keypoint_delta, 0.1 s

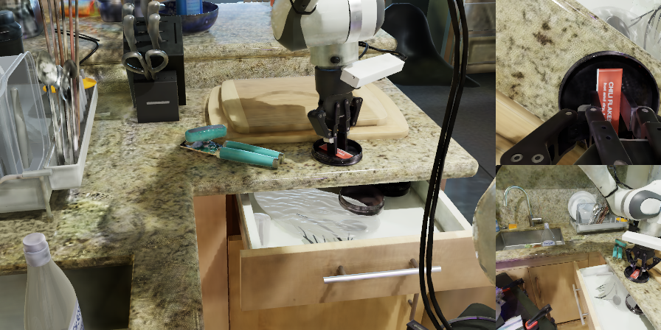R 178 481 944, 9 99 -11, -76 0 -65, 23. Camera 502, 0 49 87, 100 0 0

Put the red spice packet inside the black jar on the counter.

R501500497510500510488500491
